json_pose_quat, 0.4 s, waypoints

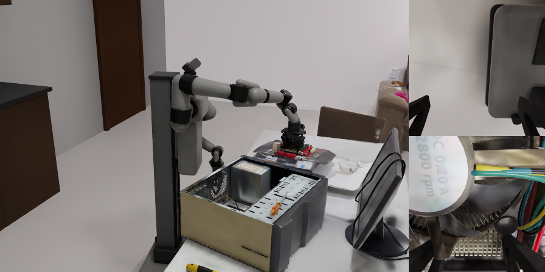R 525 -11 133, -1 -6 -100, 95 -33 1, 53. L 119 298 -279, 1 0 -100, 0 -100 0, 89. Base. Camera 475 -1925 879, -18 92 -34, 98 19 0
{"right": {"position": [0.525, -0.011, 0.133], "rotation": [0.021, 0.814, 0.580, -0.023], "gripper": 0.053}, "left": {"position": [0.119, 0.298, -0.279], "rotation": [0.000, 1.000, -0.001, 0.004], "gripper": 0.089}, "base": [0.000, 0.000, 0.000]}

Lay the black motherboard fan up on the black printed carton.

{"right": {"position": [0.524, -0.012, 0.130], "rotation": [0.020, 0.814, 0.580, -0.026], "gripper": 0.068}, "left": {"rotation": [0.000, 1.000, 0.000, 0.004]}}
